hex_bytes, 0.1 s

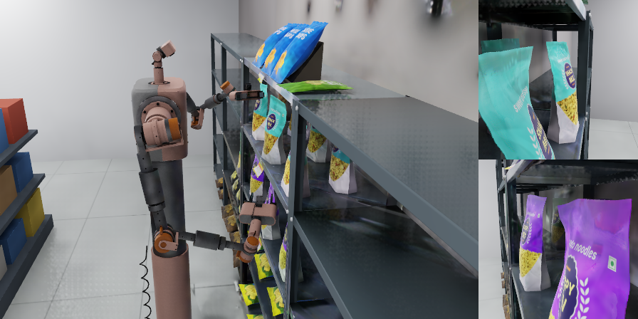R 98 775 1655, 17 -20 97, 98 -1 -17, 78. L 70 392 1947, 32 -20 -93, -95 0 -33, 78. Camera 654, 0 34 94, 100 0 0

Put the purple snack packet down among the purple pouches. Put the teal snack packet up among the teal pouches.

done
